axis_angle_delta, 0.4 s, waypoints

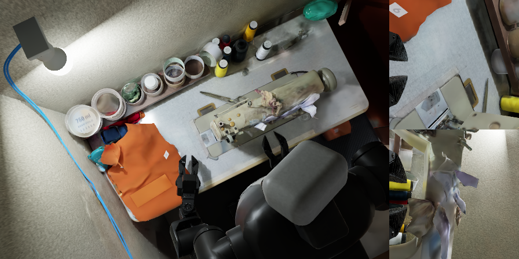R 188 -126 108, 91 5 41, 0 -99 11, 33. L 250 190 48, 69 -35 -64, -49 -87 -5, 18. Camera 248 165 1269, 8 -4 -100, -44 -90 0

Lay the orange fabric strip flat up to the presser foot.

right position: 0.0 0.0 0.0; rotation: -0.99 -0.07 0.15 0.1; gripper: 3.4
left position: -5.6 9.5 0.6; rotation: -0.14 -0.20 0.97 28.1; gripper: 3.2
